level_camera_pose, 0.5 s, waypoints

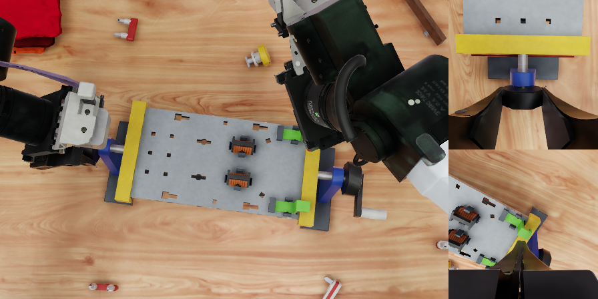R 106 579 180, -16 90 40, 92 -1 39, 0. L -184 645 167, 70 71 -8, -12 1 -99, 44. Camera 755, 0 97 24, 100 0 0
R526645295484590540592499539000 L454661292570571492488501401044

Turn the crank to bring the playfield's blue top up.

R527642295483590541592500538000 L454661292570571491487500401000
